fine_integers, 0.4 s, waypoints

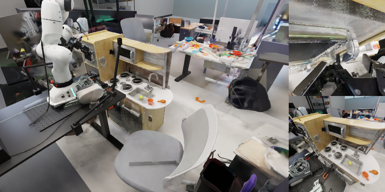R 408 293 336, 56 -53 -64, -18 -82 54, 50. Camera -317 -1081 903, 60 54 -60, 67 -74 1
40816,29256,33621,24068,50,8146,4980

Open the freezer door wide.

40812,29414,33496,24066,56,8145,991
